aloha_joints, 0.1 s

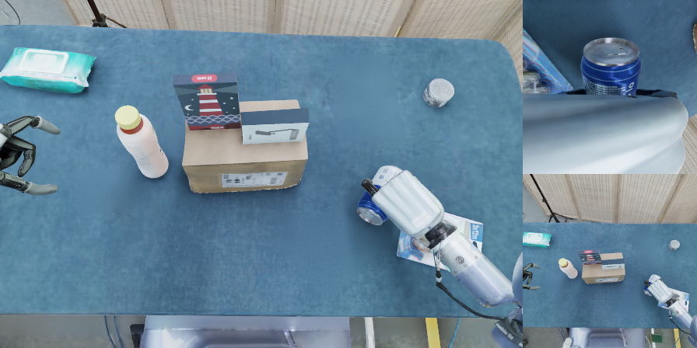R joints 47 -97 -45 -60 -60 102 -27, 398 -263 76, 40 1 -92, 54 81 24, 62, tips -12 93 117, -24 146 132, -26 82 77, -42 82 68, -57 81 56. L joints -7 -68 -30 -86 97 46 -36, 400 340 186, 18 -82 -54, 98 9 19, 87, tips 9 77 129, 23 153 139, 34 77 102, 40 80 69, 56 80 59. Camera 148 7 758, 38 -3 -92, 2 -100 4
[-0.123, -1.184, -0.517, -1.508, 1.692, 0.803, -0.625, 0.82, 0.009, 0.077, 0.129, 0.023, 0.153, 0.139, 0.034, 0.077, 0.102, 0.040, 0.080, 0.069, 0.056, 0.080, 0.059, 0.820, -1.701, -0.789, -1.054, -1.045, 1.777, -0.465, 0.61, -0.012, 0.093, 0.117, -0.024, 0.146, 0.132, -0.026, 0.082, 0.077, -0.042, 0.082, 0.068, -0.057, 0.081, 0.056]

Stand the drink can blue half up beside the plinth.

[-0.123, -1.184, -0.517, -1.508, 1.691, 0.803, -0.625, 0.87, 0.009, 0.078, 0.129, 0.023, 0.153, 0.139, 0.034, 0.077, 0.102, 0.040, 0.080, 0.069, 0.056, 0.080, 0.059, 0.818, -1.702, -0.785, -1.041, -1.045, 1.791, -0.465, 0.16, -0.012, 0.093, 0.117, -0.024, 0.145, 0.132, -0.026, 0.082, 0.077, -0.042, 0.082, 0.068, -0.057, 0.081, 0.056]
